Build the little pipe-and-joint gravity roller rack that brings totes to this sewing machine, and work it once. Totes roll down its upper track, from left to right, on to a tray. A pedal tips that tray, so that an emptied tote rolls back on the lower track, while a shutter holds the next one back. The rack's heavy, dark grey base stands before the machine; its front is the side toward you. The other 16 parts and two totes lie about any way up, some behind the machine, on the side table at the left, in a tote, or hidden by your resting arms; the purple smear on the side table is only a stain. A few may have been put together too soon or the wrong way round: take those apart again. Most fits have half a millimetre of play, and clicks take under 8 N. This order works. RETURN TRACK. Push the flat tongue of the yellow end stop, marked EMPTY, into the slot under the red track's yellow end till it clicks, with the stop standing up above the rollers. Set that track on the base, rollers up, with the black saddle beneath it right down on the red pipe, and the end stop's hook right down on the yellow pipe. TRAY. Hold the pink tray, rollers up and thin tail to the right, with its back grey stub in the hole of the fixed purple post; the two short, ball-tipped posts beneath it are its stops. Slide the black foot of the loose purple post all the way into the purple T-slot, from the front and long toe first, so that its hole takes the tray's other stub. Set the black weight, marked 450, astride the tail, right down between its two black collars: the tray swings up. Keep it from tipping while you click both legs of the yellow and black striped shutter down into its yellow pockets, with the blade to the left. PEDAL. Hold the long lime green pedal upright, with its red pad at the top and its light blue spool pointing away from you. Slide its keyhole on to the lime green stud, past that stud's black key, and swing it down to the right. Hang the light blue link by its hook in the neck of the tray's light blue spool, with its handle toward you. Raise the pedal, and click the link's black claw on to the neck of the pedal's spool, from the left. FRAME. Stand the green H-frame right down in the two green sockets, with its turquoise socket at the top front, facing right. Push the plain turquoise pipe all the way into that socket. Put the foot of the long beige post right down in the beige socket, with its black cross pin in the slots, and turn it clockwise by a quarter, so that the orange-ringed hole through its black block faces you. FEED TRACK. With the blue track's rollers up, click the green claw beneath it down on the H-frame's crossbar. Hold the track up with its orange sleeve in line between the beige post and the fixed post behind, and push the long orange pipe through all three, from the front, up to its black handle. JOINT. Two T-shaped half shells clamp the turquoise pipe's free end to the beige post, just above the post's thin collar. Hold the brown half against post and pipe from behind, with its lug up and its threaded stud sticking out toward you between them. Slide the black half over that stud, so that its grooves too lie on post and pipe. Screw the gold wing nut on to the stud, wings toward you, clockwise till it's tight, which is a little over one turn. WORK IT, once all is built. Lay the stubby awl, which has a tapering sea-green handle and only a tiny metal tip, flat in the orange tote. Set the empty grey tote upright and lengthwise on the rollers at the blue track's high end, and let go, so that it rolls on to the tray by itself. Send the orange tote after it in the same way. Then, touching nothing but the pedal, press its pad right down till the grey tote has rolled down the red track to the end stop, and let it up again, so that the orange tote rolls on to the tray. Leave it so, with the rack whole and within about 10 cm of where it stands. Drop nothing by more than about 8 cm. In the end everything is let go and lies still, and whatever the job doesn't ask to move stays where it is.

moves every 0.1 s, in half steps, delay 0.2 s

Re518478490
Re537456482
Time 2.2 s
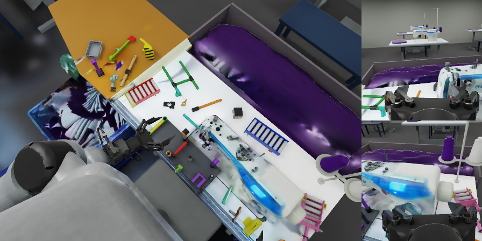C570 R577715228537558572588504452089e486644110 L491713321580526554556500417089e362662234

R496504498e547444481
R494504500e551444483
R494506500e552444487
R494506500e553444489
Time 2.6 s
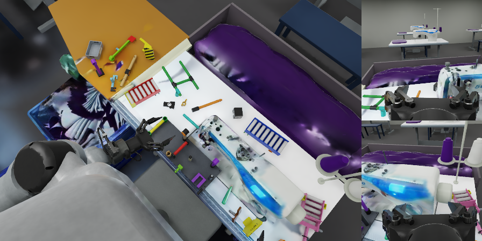C570 R578714228538558572587504451089e492637108 L491713321580526554556500417089e362662234

Re560438490
Re566434494
Re571432497
Re575432502
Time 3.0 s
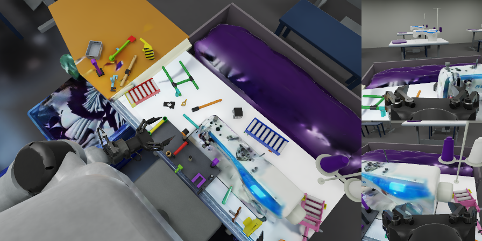C570 R577715228537558572588503452089e501628106 L491713321580526554556500417089e362662234

Re569438504
hold
hold
R504496502
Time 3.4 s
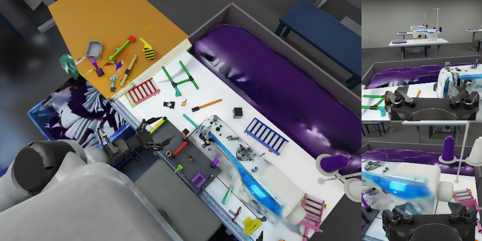C570 R576715228536559572588503453089e509620106 L491713321580526554556500417089e362662234

R504498502
R501498502
hold
hold
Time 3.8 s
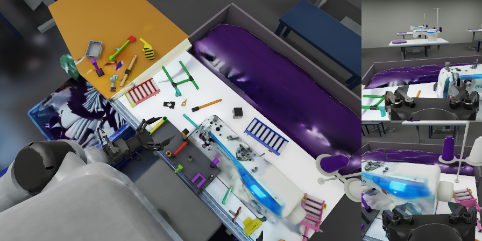C570 R577715228537558572588504452089e511618107 L491713321580526554556500417089e362662234

hold
hold
hold
R492546497507512505460 L483516538495526504500
R484592493515524508460 L467532575491552505500
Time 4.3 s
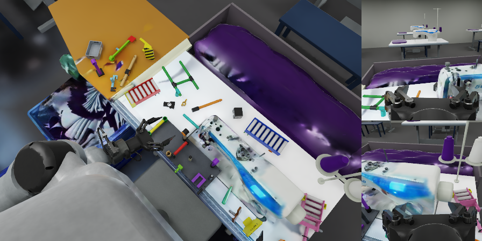C570 R577715228537558572588504452089e514620107 L491713321580526554556500417089e360662240

R468624490515528514460 L446544612494552524500
R465624493515526514470 L440554612490546538500
R466620497516526513482 L443552609487534546500
R473618497518526511492 L440560612483522554500
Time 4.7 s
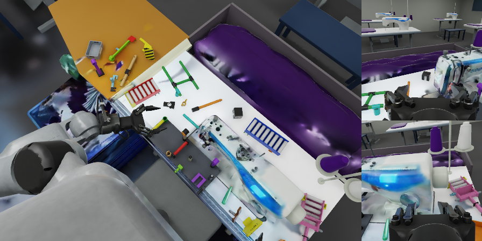C570 R574734226548553570576515436038e518632108 L483722335589542517521494402089e353659269

R476616500518528511500 L444560606480512557500
R479616497518530511500e375632533 L443562612483504560500
R487568500514518507500e387586525 L445566608487492559500
R497524497505510503500 L442572605490484559500
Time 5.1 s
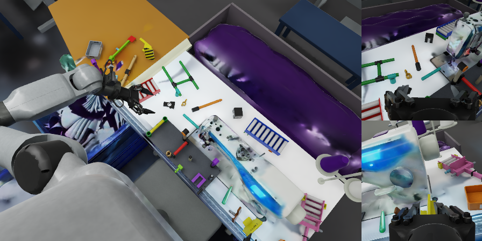C570 R569758225557549566562528427030e512652110 L471735357565576499515487402089e358648306

R504500499 L443578596490476559500e636314686
Re455512509 L440576602495470559500e707284689
Re444514511 L433592594498466565500e736350653
L433600594500462568500e739440614
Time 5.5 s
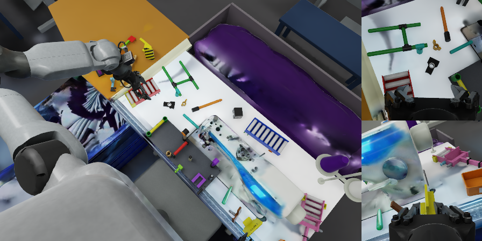C570 R569761225558548565559530425030e499660113 L461750378528596501539489408089e384625340

L463560555500480540500e636494555
Re478506505 L486520520502496511500
Re478506505 L491504505
hold
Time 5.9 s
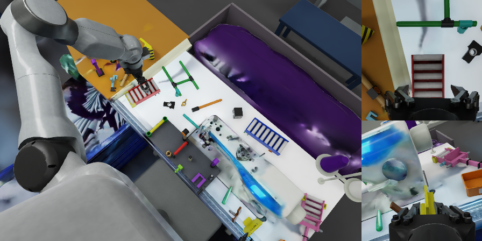C570 R569761225559548565558531425030e495661114 L454759387505600503551501414089e409613354

hold
hold
hold
hold
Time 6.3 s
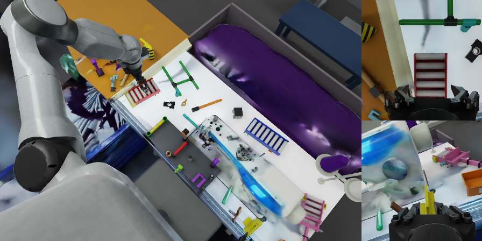C570 R569761225559548565558531425030e494662114 L454759387505600504551501414089e409614354

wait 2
R509508511 L502516499
R520516520502500499500 L503532497497500500500
R526518528e482546526 L502540499e554508514
R526520528e475548529 L504540505e560508515
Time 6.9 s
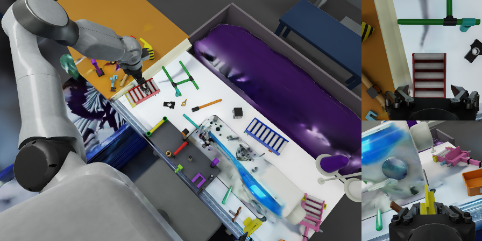C570 R570762226559548565558531425030e493664116 L454763386505600502551499414089e411615355

R529516525 L494538505
R528514523 L491536505
R520512520 L498528504
R514510517e475528524 L504520505e534508505
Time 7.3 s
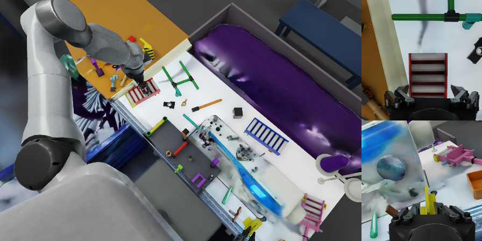C570 R575766231559547565559531425030e490672120 L454771386505600502552499414089e420618357

R509508511e465524524 L504512505e532500504
R511502504 L497508505
R506502500 L495504504
hold
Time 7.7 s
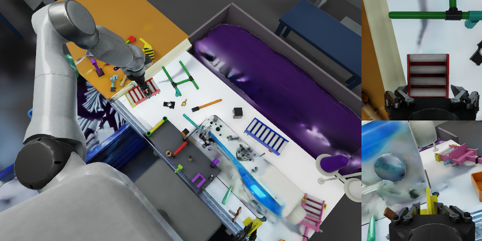C570 R577767234559547565558531425030e488676124 L455774386505600502552499414089e424619357

hold
hold
R503500500500498500469 L500500503501500502460
R501500502500498500469 L500500503501500502460
R502500499499500498481 L500500500500500500460
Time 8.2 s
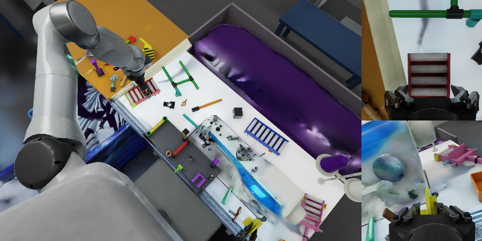C570 R577767234559547566559531425018e488676124 L455774386505600502552500414079e424620357

R500500500500500500494 L499500498500500500460
R498500501500500500494 L498500501500500500460
R498500501500500500494
hold
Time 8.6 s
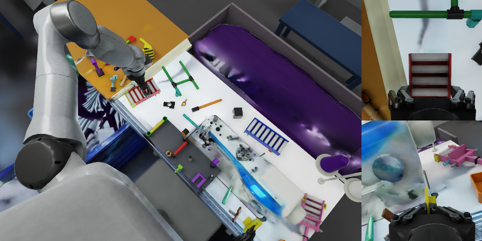C570 R577767234559547565559530425006e488676124 L455774386505600502552500414080e424619357

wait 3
R500482500 L500480500
R500462500 L500460500
R478454469504502507494 L514432483498516491490
R457458437507506518494e457422465 L527412464498532483490
R442436444508498519494e465396456 L538412446498544476490e451426476
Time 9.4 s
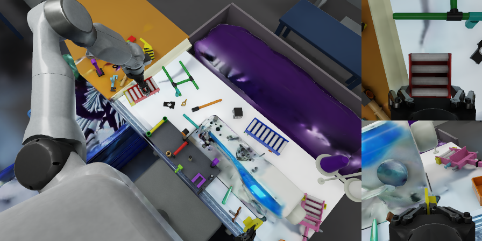C570 R574760231558548566556535425006e486668120 L456764385508600502544498410080e419612355

R443402467513488515494 L546418431494554471490e455436475
R454382505512476505494 L542426430495558473490
R465382527509470495494 L543432434498558473490
R473382555509464489494 L543438434498558473490
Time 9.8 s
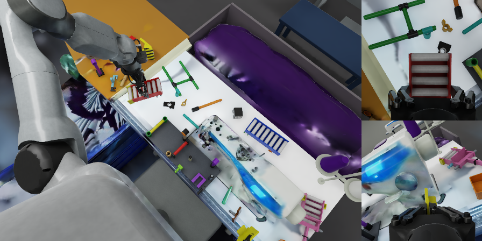C570 R565744226548547574558546433006e484653113 L463749375524597494509492401080e411601351

R478388566510462487494 L542440435499558474490
R480392581508460482494 L539444438499558477490
R479398586507458481494 L540446436500560479490e485484489
R476404595504456480494 L540448439502560480490e489488491
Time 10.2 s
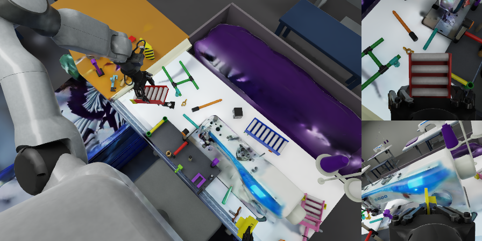C570 R559719242528537588579543457006e496643109 L471736360536591477458494409080e406595348

R476408602504456480494 L543446437500560479490
R472412611503458482494 L542446438502562480490
R473420616497458481494 L540446436502562480490
R473424623493462477494 L539448435503562482490
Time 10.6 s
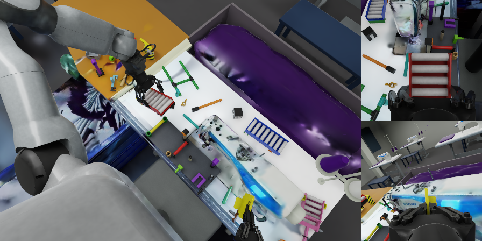C570 R554705258509534593591536479006e515645110 L477728349535587464426501433080e406592347

R479428626491466474494 L535450433504562483490
R470440631487466469494 L537448429507564484490e504494499
R473450631483468462494 L535450428507564484490e500500500
R458484623476464457494e735178802 L538450425508562482490
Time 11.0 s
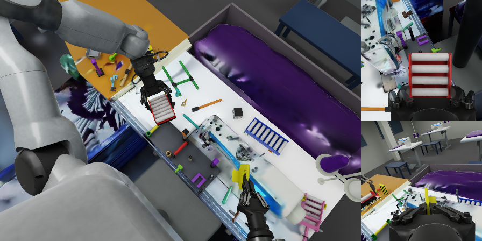C570 R550692283494539592597523496006e550639124 L482719337524585453404512474080e410588346

R435510640471458457494e669226839 L533456425510562484490
R399536637477452464494e616316830 L530460421513564484490
R371552626484450475494e572398794 L529464423518562484490e517496501
R395548574490464488494e533462683 L527470421520562486490e520498504
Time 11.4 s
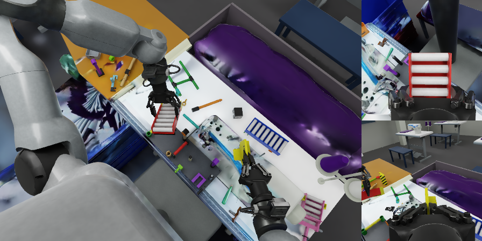C570 R548690301490551585599503510006e582608158 L488710323511587452405523520080e413586346

R450524522496484495494 L530474421521560485490
R491506502 L527480427524560485490
L527484430525560486490
L527490440528558487490
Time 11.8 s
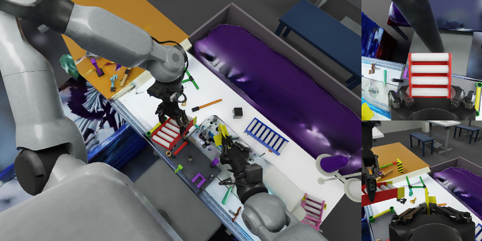C570 R535696310480556581597498526006e588598185 L495705309501595467429524567080e422583345

L528494447530556485490
L529500454530556485490
L531504460530556485490
L518502474516532491490
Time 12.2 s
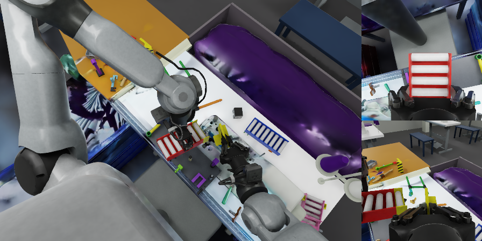C570 R535696310480556581597498526006e588598185 L501705302502599487460512591080e433578344

L503498485503510497490
L502498496
L502498496
L502498496
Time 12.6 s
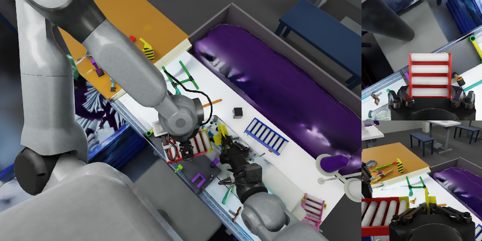C570 R534696310480556581597498526006e588598186 L503705299504600494473507596080e440576342

L503498497
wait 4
R497502500497502503494
R492504499494502502494
R490504501
R492502499
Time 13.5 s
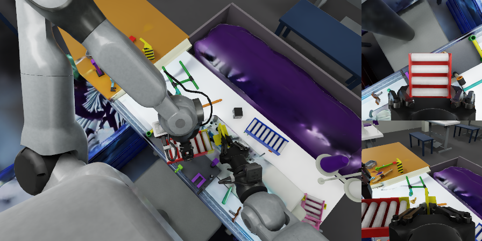C570 R534696310480557580597499525006e588598186 L504705299504600494474507596080e440576342

R496502498
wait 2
R493500498497500500494
R489500496
R487498498497498500494
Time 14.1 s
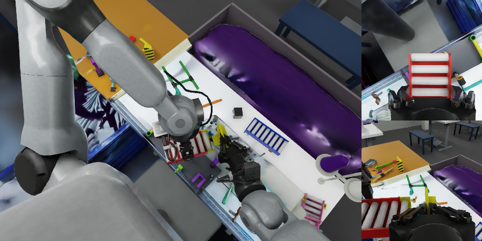C570 R533697310480558579597500525006e588598187 L504705299504600494474507596080e440576342

R489500496
R487498498498500501494
R489498496
R487500498500498503494
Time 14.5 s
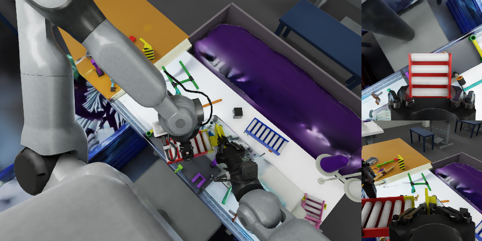C570 R531697310480559578597500525006e588597188 L504705299504600494474507596080e440576342

R483500496
R485498497500498503494
R483498496
R478498495
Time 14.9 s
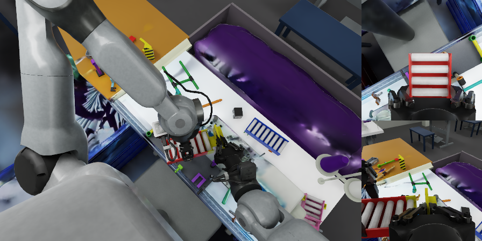C570 R530697309480559578597501524006e588597189 L503705299504600494474507596080e440576342

R476498494
R474498494
R471496493
R469496495
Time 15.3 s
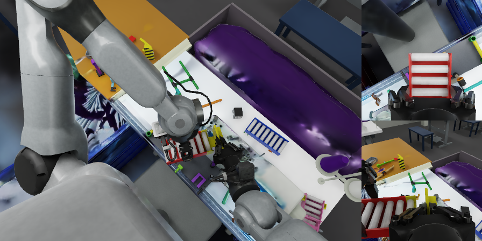C570 R530697309481559578597500524006e588597190 L503705298504600494474507596080e440576342

R466496495501496504494 L504498502
R500500500500500500494 L505498503
R500500500 L507498502
L508498503
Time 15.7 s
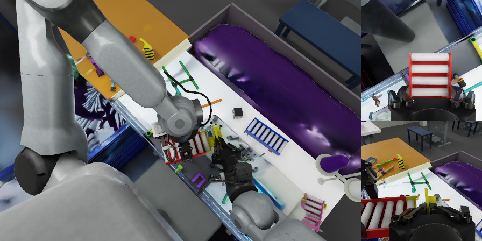C570 R529697309482560578597500523006e588598190 L502705298503600494474507596080e440576342

R496500498 L507498502
R496500498 L506498500
R493500498 L504498502
R493500498
R493500498
R497502500499496508494
R498504501499492514494
R497502500499498508494
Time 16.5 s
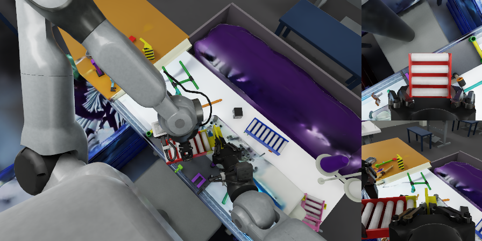C570 R530697309480559578597502524006e588598190 L503705298504600494474507596080e440576342

R496500498500504500494
R489500496500502497494
R486500496500498494494
R483500496500494497494
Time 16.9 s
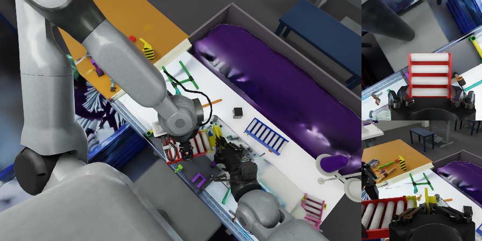C570 R530697309479559578597504523006e589598189 L503705299504600494474507596080e440576342

R483500496500492500494
R483500496500492503494
R483500496500494506494
R482500494498498504494
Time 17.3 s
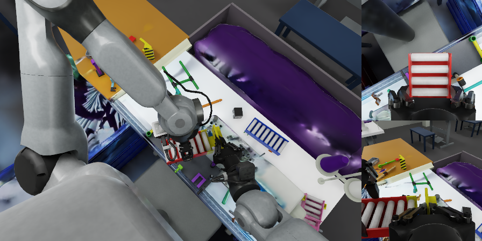C570 R529697309478559578597502526006e588598190 L503705298504600494473507596080e440576342

R482500494500502503494
R476500494
R472500492
R472498492
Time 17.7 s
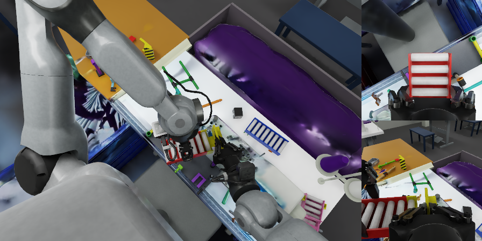C570 R529698309480559578597502524006e589598190 L503705298504600494474507596080e440576342

R469498492498494504494
R464498492498494504494 L504500502
R464498492500494503494 L504500502
R461498491500494503494 L505500503
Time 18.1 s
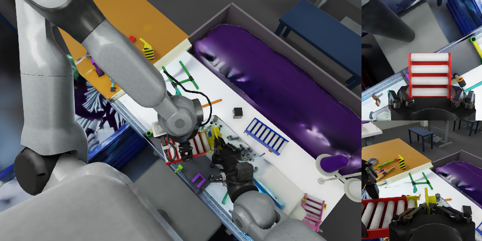C570 R529698309480559578597502523006e589598190 L503705298503600493474507596080e440576342

R460498490501494504494 L507498502
R500500500500500500494 L507498502
R500500500 L508498503
L508498503
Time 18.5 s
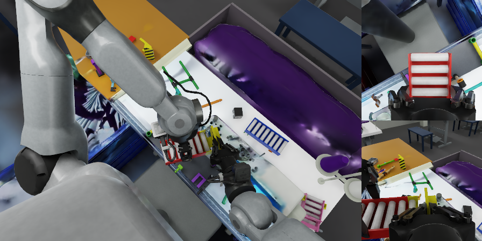C570 R528698309481559578597502523007e589598191 L502705298503600493474507596080e440576342

R496500498 L504498502
R493502498
R493502498
R496500498497496508494
R499500498492492515494
R497498497495498510494
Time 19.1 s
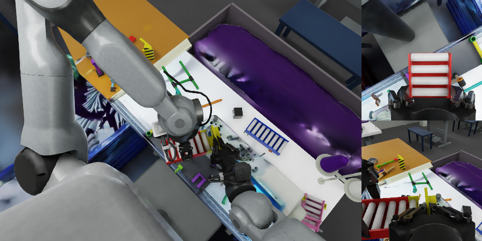C570 R528698309478560577597505524007e589598191 L503705298504600493473507596080e440576342

R493496498500504500494 L503500503
R486498496502502496494
R483498496502498496494
R483500496500494497494
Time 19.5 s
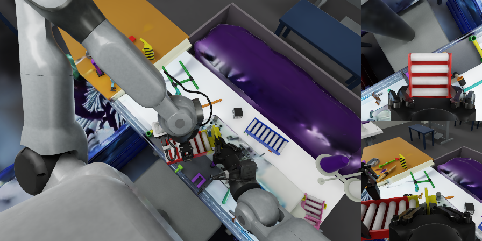C570 R529698309479561577597506522006e588598190 L503705298504600494474507596080e439576342

R480500496502492499494
R482500497500492503494
R483500496498492507494
R499500498498500504494
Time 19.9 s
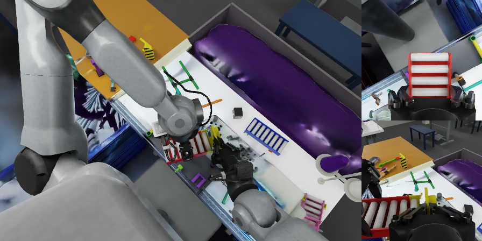C570 R526698308476560576596505526006e588598190 L504705299505600494474507596080e439576342

R499500498500506500494
R493500498
R486500496
R486500496
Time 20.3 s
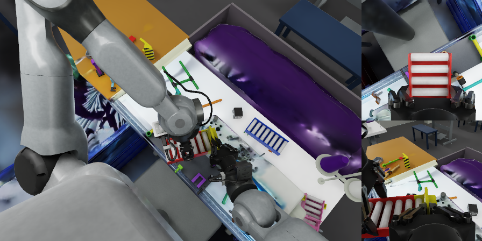C570 R526698308477561576597505524006e588598191 L504705299505600494474507596080e440576342

R483498496
R480498496
R480498496
R482498497
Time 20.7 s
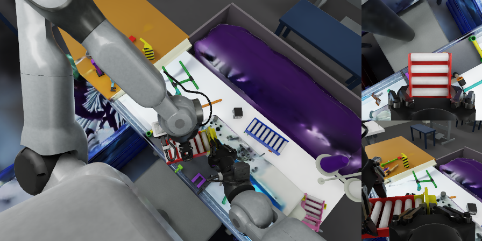C570 R525698308478561576597505524006e588598192 L503705298504600494474507596080e440576342

R483496499 L504498502
R485496497 L504498502
R485496497 L507498502
R485496497 L507498502
R485496497 L507498502
R485496497 L507498502
R485496497 L507498502
R485496497500496503516 L507498502
R485496497500496503516 L507498502
R490496498501498502512 L507498502
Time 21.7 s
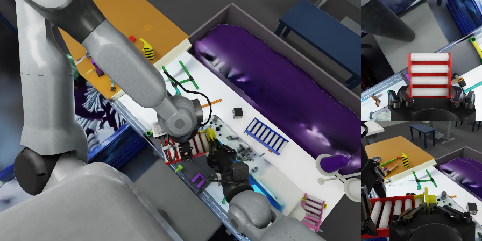C570 R524698307478561576597505524009e588598192 L502705298503600494474507596080e440576342

L506498500
hold
hold
hold
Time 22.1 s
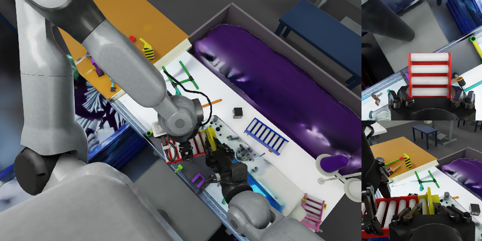C570 R523698307477560576597506525022e588597191 L503705298504600494474507596080e440576342

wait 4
R505496490
R513492484499502498500
R516474463
R518460448 L498502504
R520450441 L498502504
R522446442 L497502503e505490493
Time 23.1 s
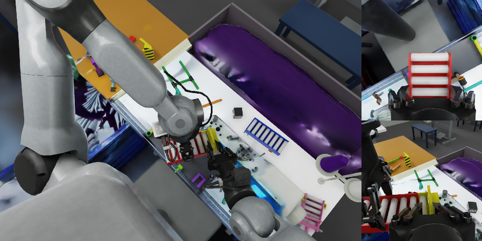C570 R525694300477561576597505525022e586598178 L504705298504600493474508596080e440576342

R527444430518498518500 Le506488492
R537440421536496535500e348814196 L496500501
R557478409545510543500e228900216 L475492495491474502490
R555502392554516548500e156848276 L457484492486448502490
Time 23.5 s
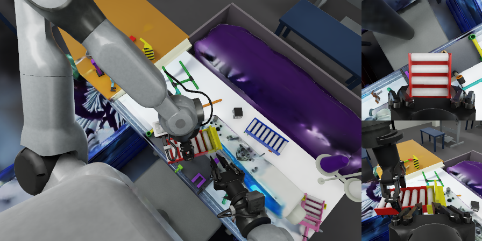C570 R526686285468555577594510532022e573613147 L504704299505600494473507596080e437575341

R563562364546528542500e129746325 L456482501487440498490
R571618340534540534500e134642371 L463484506490438498490
R560654327511550516500e161542408 L477494507492438499490
R544662336491552502500e222470446 L488502508490438501490
